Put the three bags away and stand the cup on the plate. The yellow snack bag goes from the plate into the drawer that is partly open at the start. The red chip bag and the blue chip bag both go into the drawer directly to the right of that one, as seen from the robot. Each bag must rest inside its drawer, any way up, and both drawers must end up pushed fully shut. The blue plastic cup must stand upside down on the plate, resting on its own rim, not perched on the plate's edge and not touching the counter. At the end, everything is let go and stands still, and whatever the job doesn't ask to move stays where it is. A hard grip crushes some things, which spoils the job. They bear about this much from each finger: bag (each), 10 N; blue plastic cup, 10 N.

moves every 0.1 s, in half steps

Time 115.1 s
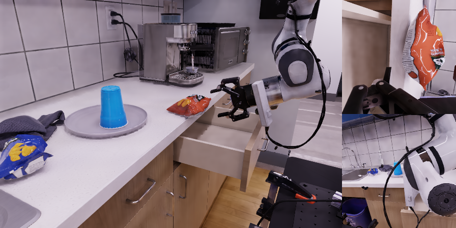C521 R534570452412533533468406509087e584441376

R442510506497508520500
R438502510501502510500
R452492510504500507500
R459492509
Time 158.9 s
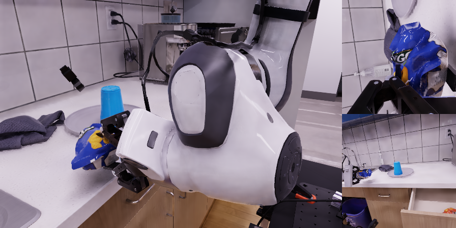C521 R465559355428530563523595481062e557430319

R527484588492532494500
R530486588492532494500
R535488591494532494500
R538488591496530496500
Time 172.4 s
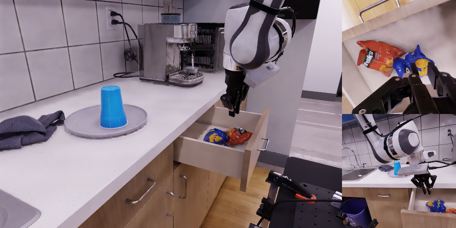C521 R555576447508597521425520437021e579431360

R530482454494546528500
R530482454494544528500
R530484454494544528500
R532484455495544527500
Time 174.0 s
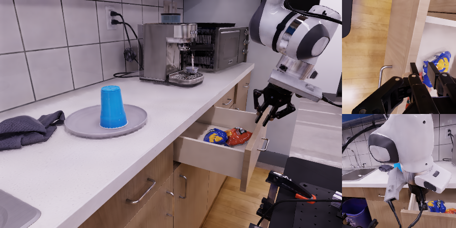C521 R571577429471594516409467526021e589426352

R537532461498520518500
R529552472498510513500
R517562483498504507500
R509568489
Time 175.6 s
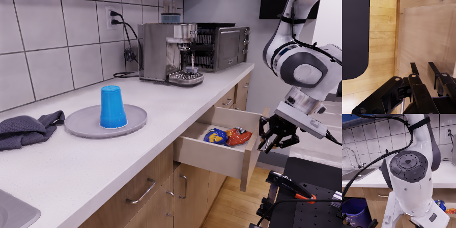C521 R575598424463591518416459535021e591437372

R516506502
R517502500
R517502500
R517502500
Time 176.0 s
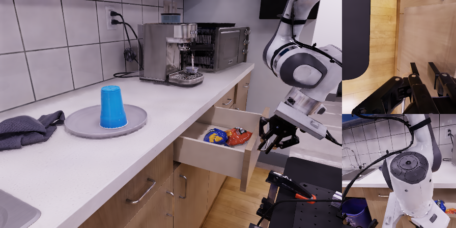C521 R575599424463591518416459535021e591437372

R514502500
R510500499
R506500500
hold
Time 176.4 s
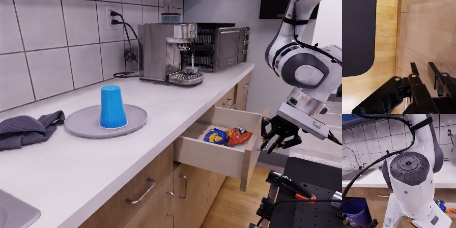C521 R577599424464591518416459535021e591437372

hold
R490500504
R480500508
R464502518501500501500
R450504523501500504500
R427508531505498511500
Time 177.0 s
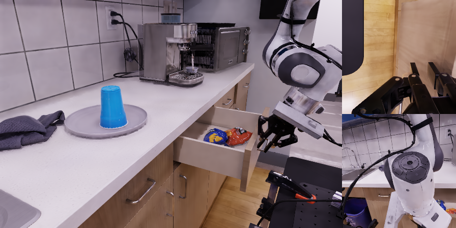C521 R574599426463591520416458535021e590438373

R412512538508498517500
R410512539510498519500
R395512546509498524500
R386512552511496526500
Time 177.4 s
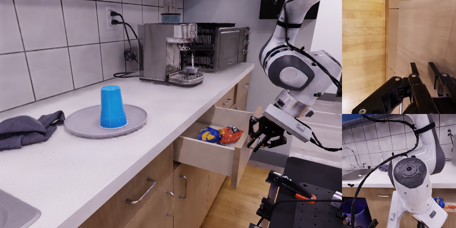C521 R567600430459588523418453534021e589440376

R396510545509496524500
R392510549511496526500
R389510549512496527500
R400508544511498526500
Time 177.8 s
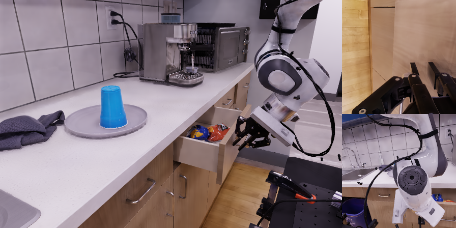C521 R556602436451583527423444531021e587444380

R395508546511498526500
R390510548512498527500
R400508544509496524500
R395512546519488523500
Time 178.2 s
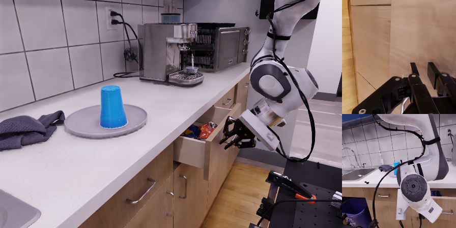C521 R545604442442575532429435527021e585449384

R390518548529482522500
R410514537525484517500
R406520538528480517500
R405522542532478516500
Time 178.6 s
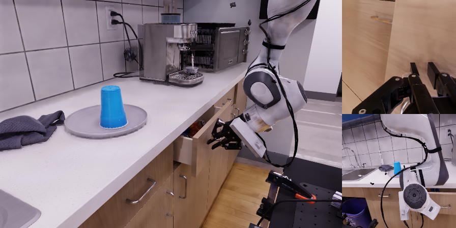C521 R534607447435567536432428512021e583455389

R420514535527482516500
R420514535524484513500
R422512534521484513500
R434506527515488510500
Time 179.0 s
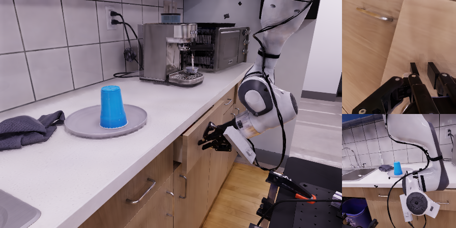C521 R527610451430560538435424499021e581461392

R436500526511492509500
R437496524507496507500
R439492523504496507500
R440492522503496506500
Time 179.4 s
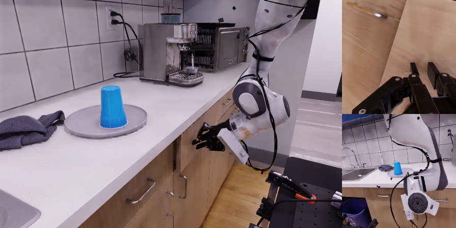C521 R522610454428558539436424495021e579463393

R449492516503496506500
R452492513
R455492513
R456492512
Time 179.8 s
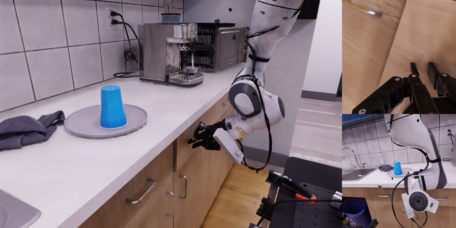C521 R518610456428557539436423494021e578465394

R456492512
R456492512
R456492512
R462492509
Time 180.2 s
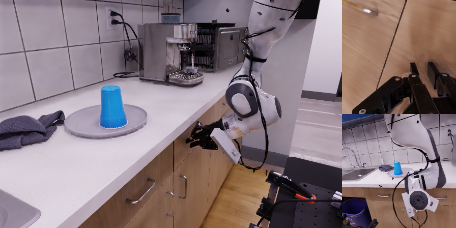C521 R516611457427556539436423493021e577466394

R465492506
R469490505
R469490505
R469490505
R469490505
R469490505
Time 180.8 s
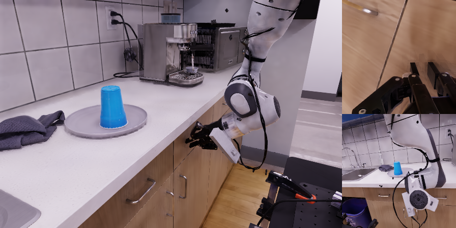C521 R516611457428557539436423493021e576466394

R469490505
R469488505
R494488491
R522486476
R526486475
R552484461
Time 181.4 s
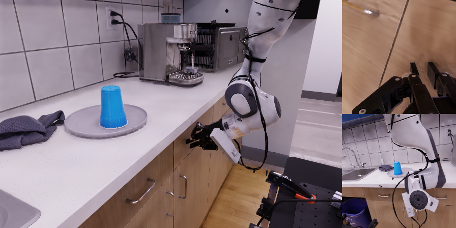C521 R517611457428557539436423494021e577466394

R574482450
R570478452
R577464445
R580450442
